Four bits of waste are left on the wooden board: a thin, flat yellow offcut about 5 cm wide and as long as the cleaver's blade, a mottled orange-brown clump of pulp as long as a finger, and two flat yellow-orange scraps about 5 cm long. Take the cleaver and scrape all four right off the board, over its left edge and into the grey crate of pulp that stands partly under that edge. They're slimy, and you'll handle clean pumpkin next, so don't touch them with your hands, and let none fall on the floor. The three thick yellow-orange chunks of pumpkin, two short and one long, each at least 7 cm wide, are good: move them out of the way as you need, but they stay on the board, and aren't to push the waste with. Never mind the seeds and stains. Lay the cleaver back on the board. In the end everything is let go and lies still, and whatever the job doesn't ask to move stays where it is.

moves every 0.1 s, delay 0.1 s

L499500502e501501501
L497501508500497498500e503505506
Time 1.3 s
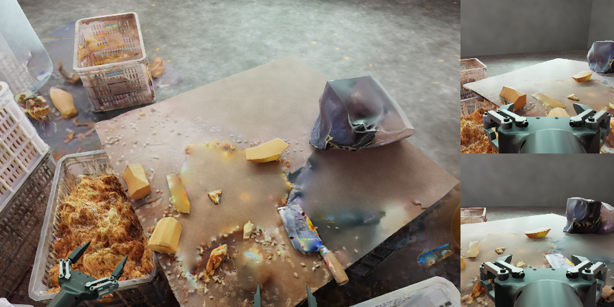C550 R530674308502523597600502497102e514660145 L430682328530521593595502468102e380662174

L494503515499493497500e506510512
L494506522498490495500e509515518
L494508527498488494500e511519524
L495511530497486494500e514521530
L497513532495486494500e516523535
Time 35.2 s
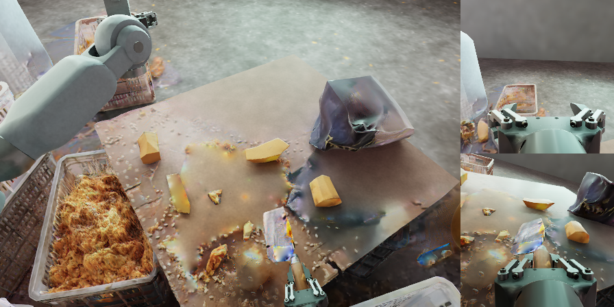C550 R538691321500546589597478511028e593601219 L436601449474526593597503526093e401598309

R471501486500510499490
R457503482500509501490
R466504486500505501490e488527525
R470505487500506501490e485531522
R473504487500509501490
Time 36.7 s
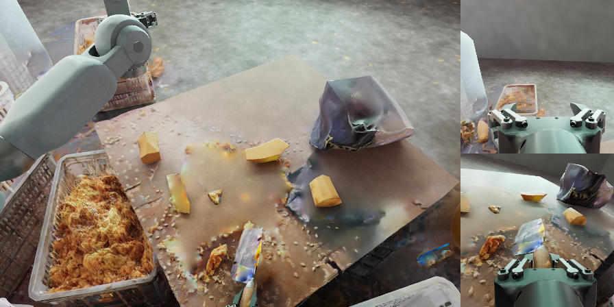C550 R511693308529545584595477480028e572651215 L436601449474526593597503526093e401598309

R494501497e482522479
R496501497
R499501498
hold
R499498501
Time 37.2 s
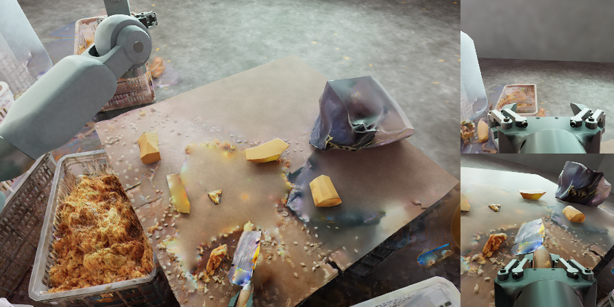C550 R510694307530546584595477478028e568656209 L436601449474526593597503526093e401598309

hold
hold
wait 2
R499506497500499500490
R498512494500497500490
R498516491500496500490e500501478
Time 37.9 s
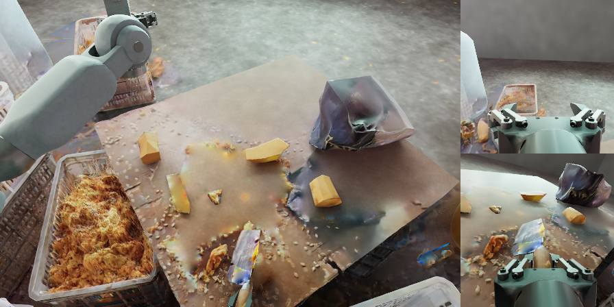C550 R509695307529545585595478480028e567657208 L436601449474526593597503526093e401598309

R499515491500496499490e498503474
R493515496
R485514502
R473506510500501500490e466527499
R468503513500502500490e461529504
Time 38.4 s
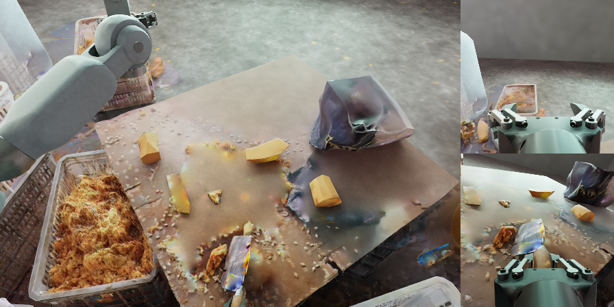C550 R503700307526544586595476483028e563661204 L436601449474526593597503526093e401598309

R478503508
R492502503e494503510 Le499500500
R486501506
R486501506e492504516 Le499500500
R477501510
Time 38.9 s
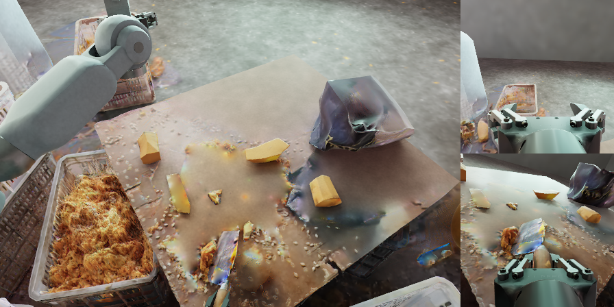C550 R494701310527545585596477481028e552668207 L436601449474526593597503526093e401598309

R486500508
R476500510500498501490
R485501507e492502514 Le499500500
R477500510
R485499508
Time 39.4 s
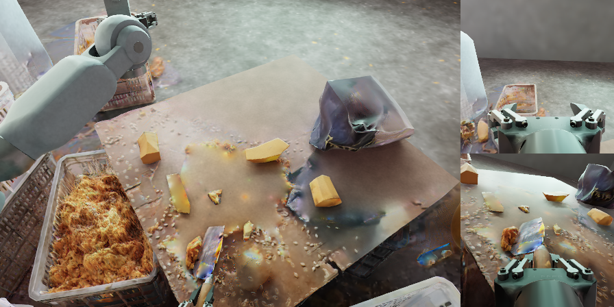C550 R486701314527544585596477482028e545671214 L436601449474526593597503526093e400598309

R476500510500497500490
R472501513500497499490
R476500511e481506507
R477500512500495500490e486505502
R475501515500492500490
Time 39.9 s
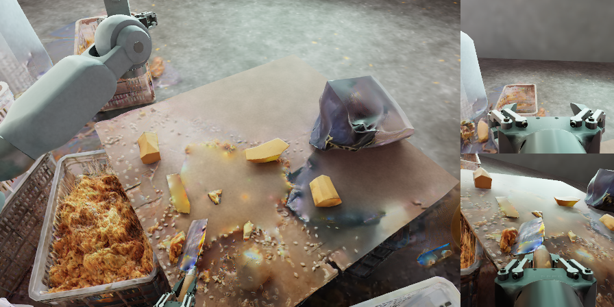C550 R472701320521544587597477489028e539673219 L436601449474526593597503526093e400598309

R475501515500489501490
R481500514500487500490
R488500512500487499490e516493505
R489499511500488499490e516492505
R490499509500489500490
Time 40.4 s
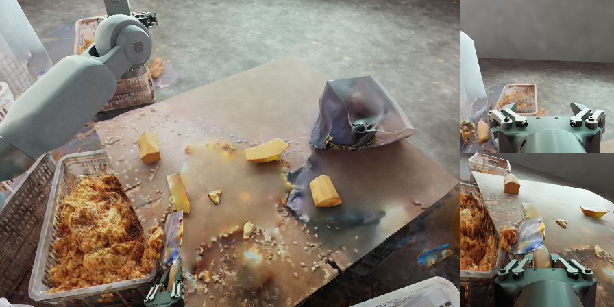C550 R464702326503545589597477508028e542671223 L436601449474526593597503526093e400598309

R489499510500488500490
R489498509501489500490
R489498509501490500490
R486499505501494500490e506491517
R486499502e496496516
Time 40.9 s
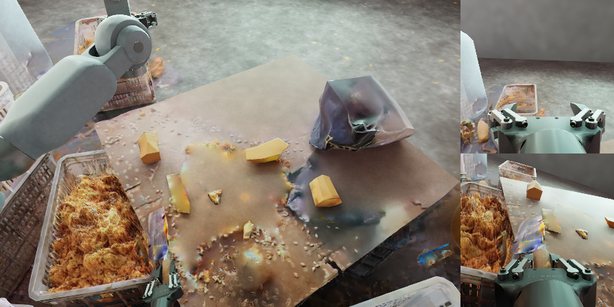C550 R458702330488545589594477524027e547667227 L436601449474526593597503526093e400598309

R483499499
R482499498
R499484503500499500490
R513468507
R524468519502497498490e530475519
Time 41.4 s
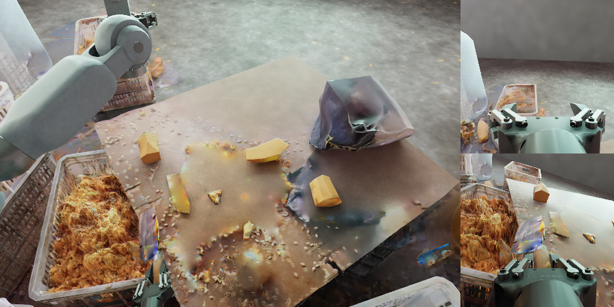C550 R456696331487545588594476526027e549663233 L436601449474526593597503526093e400598309

R524478527502495497490e532469524
R527486530502494496490
R526488531503495496490
R527490531502495496490
R527491532502495496490e523468516
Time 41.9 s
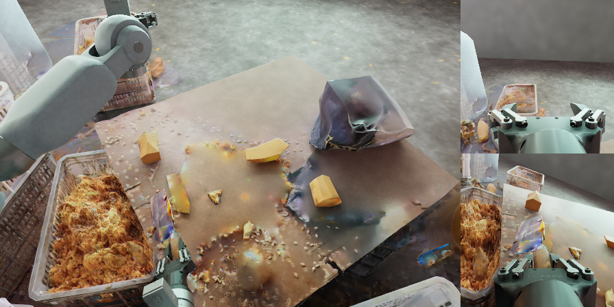C550 R466692342480545587589471535027e560652239 L436601449474526593597503526093e400598309

R529490533503496496490e522467516
R528490533503495495490
R527491531502495495490
R528490532502495496490
R528490533502495496490
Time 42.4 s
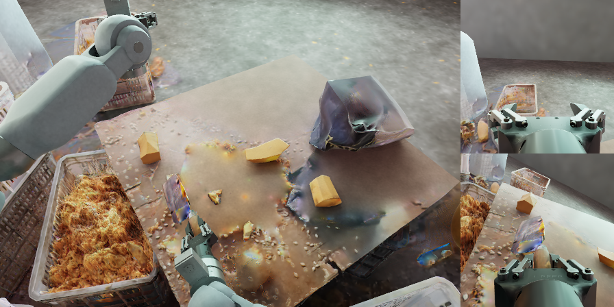C550 R477688357474544586583464543027e569639244 L436601449474526593597503526093e400598309

R529491533502496495490
R529491533503496496490
R526491530502496496490
R524493526502497496490
R519493522502497497490
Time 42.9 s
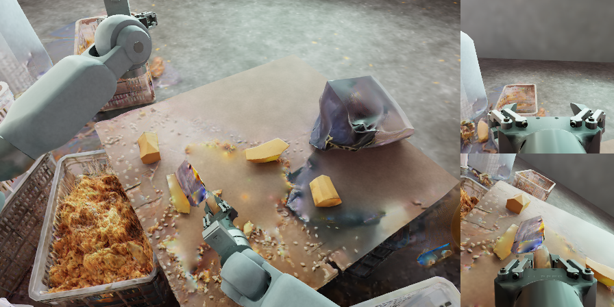C550 R488685370470544585576458549027e572631246 L436601449474526593597503526093e400598309

R512496513
R511500510
R507503509501499500490
R508505510
R507503509501499499490
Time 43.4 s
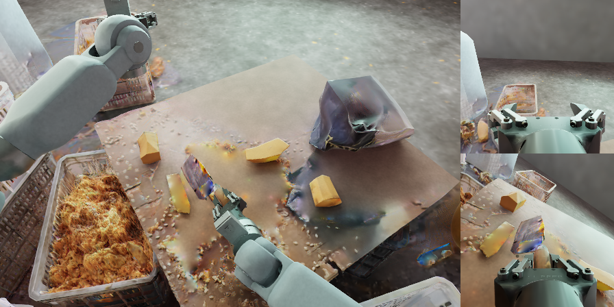C550 R492687375469543584574456550027e573629248 L436601449474526593597503526093e400598309

R505502507
R504501507500499499490
R504502507
R505501507501499500490
R503500505
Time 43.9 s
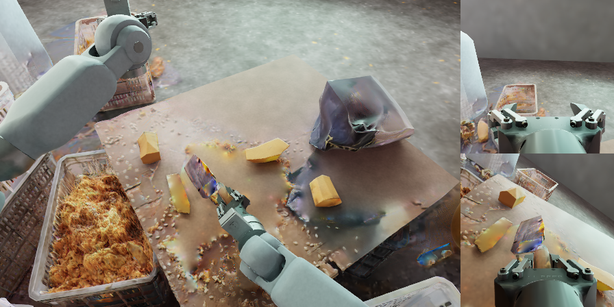C550 R494689378468544584573455552027e572628249 L436601449474526593597503526093e400598309

R502499503
R500498502
R499497502
R500497501
R500498501
hold
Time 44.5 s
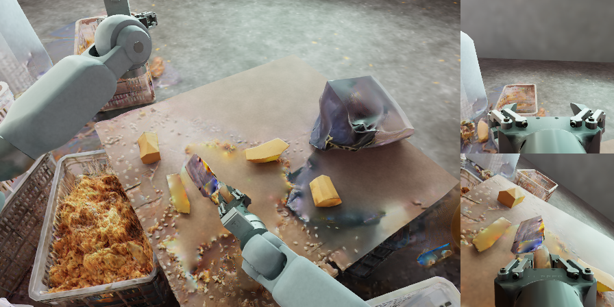C550 R495689379467543584573455552027e572629249 L436601449474526593597503526093e400598309

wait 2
R501508500499501499490
R501516500497501498490
R500520499496502498490
R499519498496502499490
R490513493498499499490
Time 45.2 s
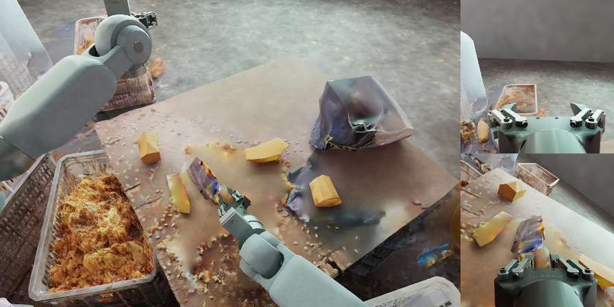C550 R495694379470547583573455552027e570629250 L436601449474526593597503526093e400598309

R481508488499497500490
R472506483500494500490
R467505480500491500490
R468504479499492500490
R468503478499493500490
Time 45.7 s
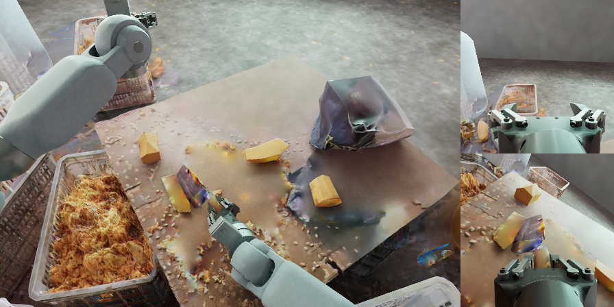C550 R484696372463548580568455558028e569631251 L436601449474526593597503526093e400598309

R468502478500495500490
R468503477500497500490
R469503477
R469503476499500501490e493506504
R470503476
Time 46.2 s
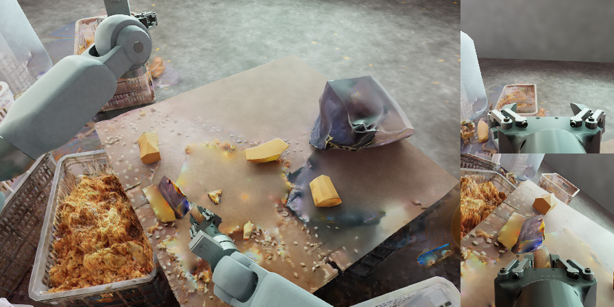C550 R470696363461547579566454560027e567633252 L436601449474526593597503526093e400598309

R471503476499501500490
R472503477
R470503476499501501490
R471503477499502501490
R472503477
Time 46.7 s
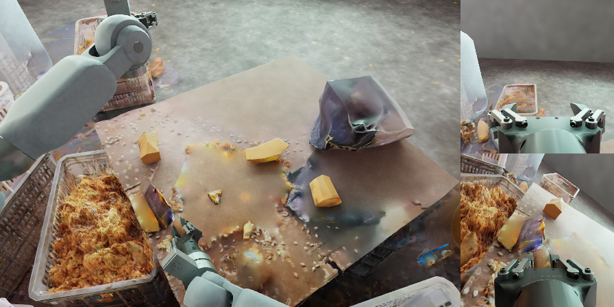C550 R460697354465547581568454557027e563637253 L436601449474526593597503526093e400598309

R476505481e489504507
R483508486e491500509
R487506490
R488505492
R502484498500502500490
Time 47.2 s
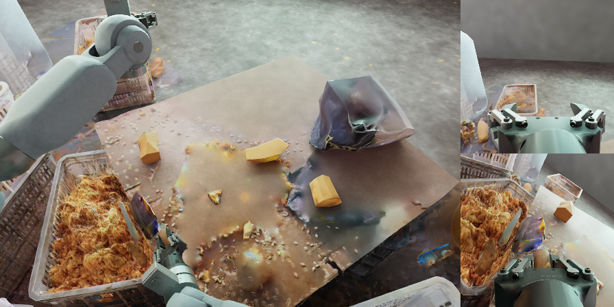C550 R453698349464548580568455557027e560638255 L436601449474526593597503526093e400598309

R514465501
R528466500501507501490e519478499
R534480495501511501490e516485496
R533495486500510500490
R521498489500507500490
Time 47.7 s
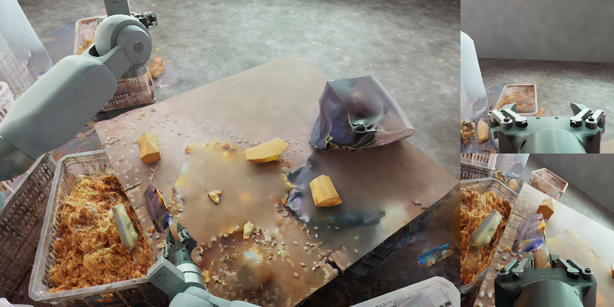C550 R466688347475547584576456548027e565633253 L436601449474526593597503526093e400598309

R523499489500508500490
R528498488500510500490e508495494
R535499486499512500490e510492494
R521498491500507500490
R522497492500508501490
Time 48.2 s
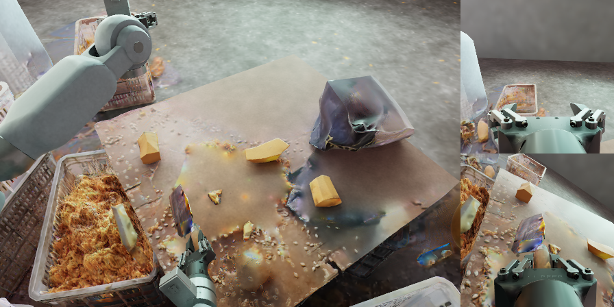C550 R479688343489548587583456535027e569633249 L436601449474526593597503526093e400598309

R530498490500511501490
R536498488500513500490e507497493
R534498488500513500490e506496495
R534496489500513500490
R533497490500512501490
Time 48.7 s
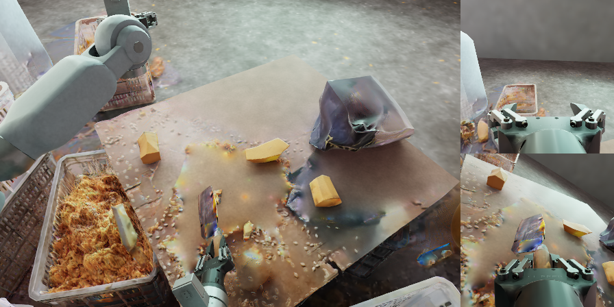C550 R496686338508548588589457515027e572633245 L436601449474526593597503526093e400598309

R534498490500513501490
R536498490500514500490
R532497492500513500490
R531497493500512501490
R530497494500512501490
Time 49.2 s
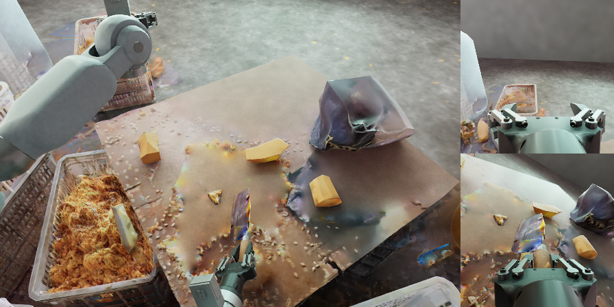C550 R513685334527548583591458494027e573636240 L436601449474526593597503526093e400598309

R527498494500511500490
R520499496500508500490
R516506496499506500490e496521479
R514510496499505500490
R511510497500504500490
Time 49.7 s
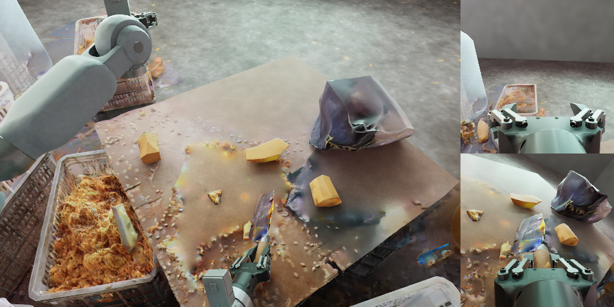C550 R523685333538548579589458482027e572642234 L436601449474526593597503526093e400598309

R508508498
R506506498500502500490
R506505498499503499490
R507506498499503499490e495510493
R506508498500503501490e498505496
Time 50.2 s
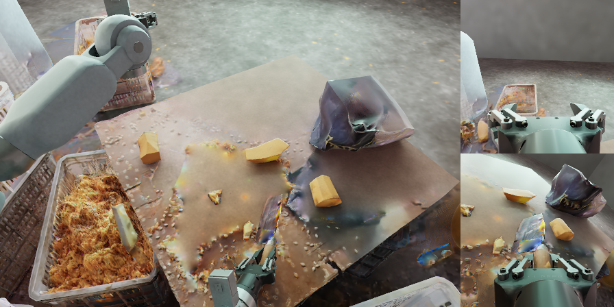C550 R526688332541548577588459478027e571645231 L436601449474526593597503526093e400598309

R505505498
R503501499
hold
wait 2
R499510494500503502490
R496520488500506506490
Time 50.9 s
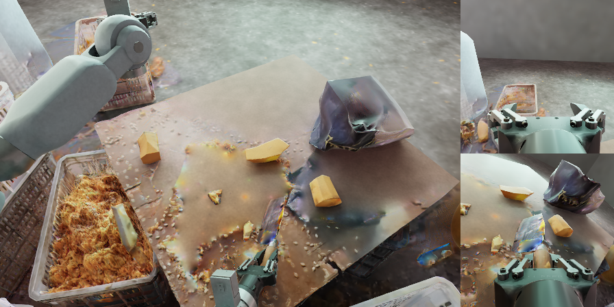C550 R527689332543548577588460475027e569648229 L436601449474526593597503526093e400598309

R493527485500507509490
R494524486500507508490
R487514498500504504490
R478509507
R470504514
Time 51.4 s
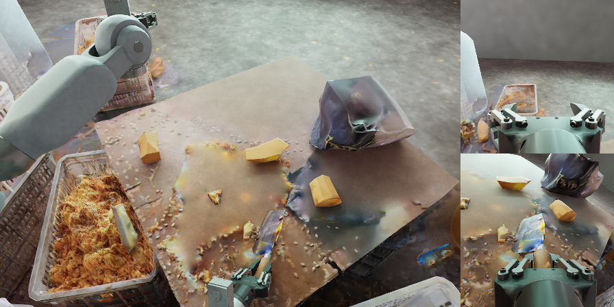C550 R521698329544552573589469468027e560659223 L436601449474526593597503526093e400598309

R468503515
R479503509
R479502510
R474502514
R477502510
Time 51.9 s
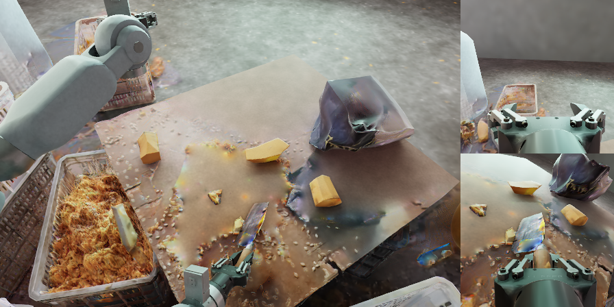C550 R508698336544552573589469468027e545668226 L436601449474526593597503526093e400598309

R479502510
R474501514
R477501510
R478501510
R475501515
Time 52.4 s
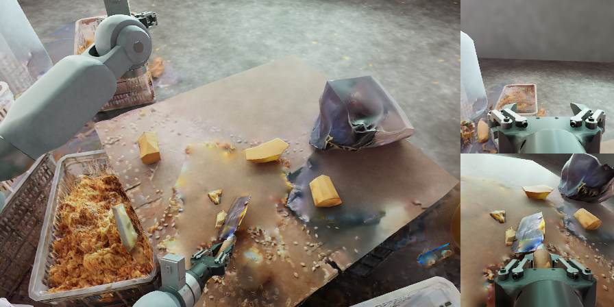C550 R499699341545552573589469467027e532671231 L436601449474526593597503526093e400598309

R477500512500499501490
R478499513500498500490e487497516
R474500516500498499490
R476499513
R476499513500497500490
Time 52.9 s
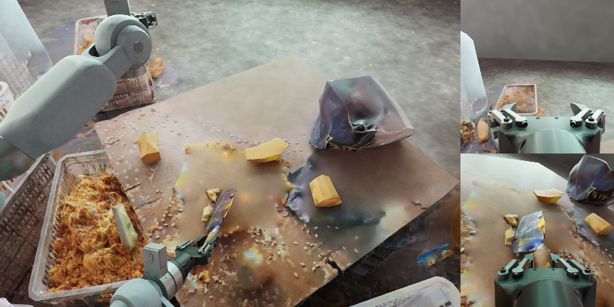C550 R486699347543552574590469470027e523671238 L436601449474526593597503526093e400598309

R473499516500497500490
R477499513e491492519
R477499513500496500490e495490520
R474498518501494499490
R478498513501495500490
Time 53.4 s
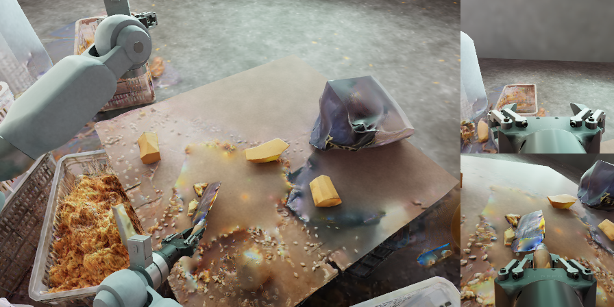C550 R476699354539552576592469475027e519667245 L436601449474526593597503526093e400598309

R477498512500494500490
R474500517500492500490
R466499520500489500490e499483526
R466499519500489500490e504475533
R468497519501488499490
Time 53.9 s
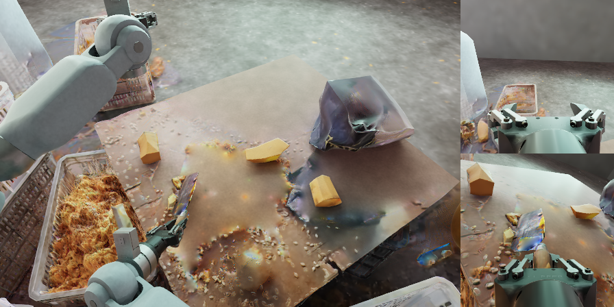C550 R462700361527553580595470488027e517662253 L436601449474526593597503526093e400598309

R469496518501487498490
R470497515501486499490
R470497515501486499490
R477499513501487499490
R481499513501487499490
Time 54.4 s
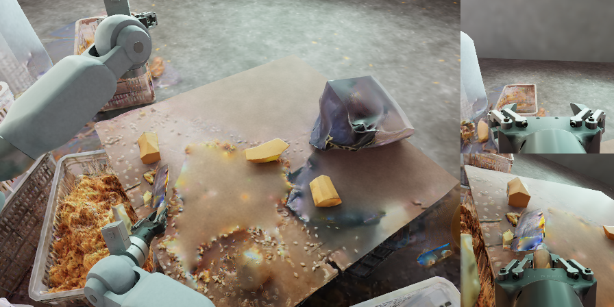C550 R448700369508552585595470510027e520652264 L436601449474526593597503526093e400598309

R486498511500487499490e515479516
R491499510500488499490e518476517
R493497509501487499490
R493498507501487500490
R494498507500488500490
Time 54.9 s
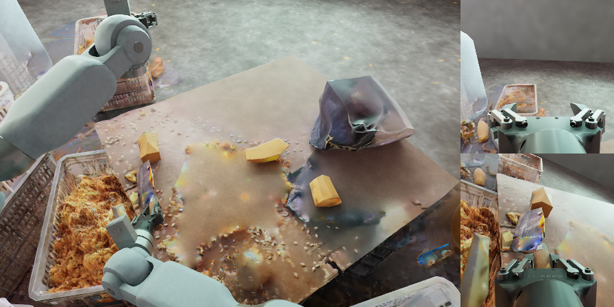C550 R442700373489552585590469531027e527644269 L436601449474526593597503526093e400598309

R494498507500488500490
R493498506501488500490
R495499506501489500490
R495499506500490499490e508482508
R495498507500490499490e506483508
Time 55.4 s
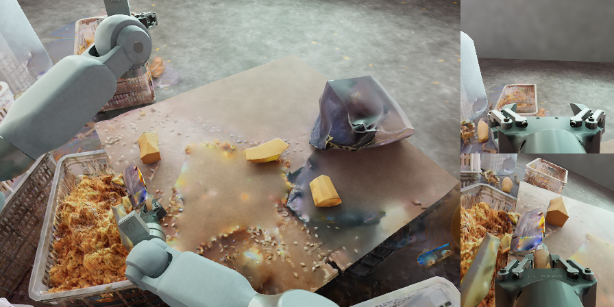C550 R439700376472552581582469548027e532638272 L436601449474526593597503526093e400598309

R491502502500494500490
R487507496
R482506492
R480504489
R492488494
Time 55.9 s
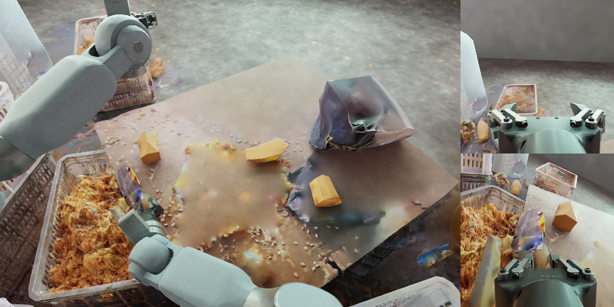C550 R434701376469552580580469552027e533635273 L436601449474526593597503526093e400598309

R502472500
R514470509
R520478513
R522489511
R515492508
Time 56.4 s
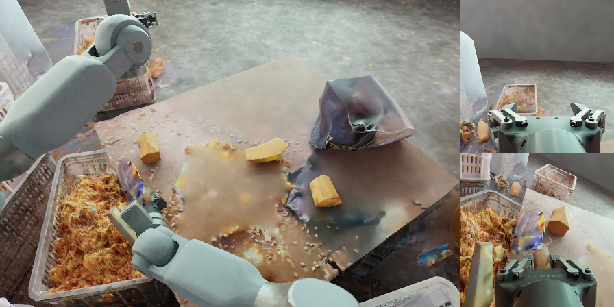C550 R441693378469553579579469552027e537632274 L436601449474526593597503526093e400598309

R510494507
R508496505
R509497505e505491502
R508498505e504492502
R507498505
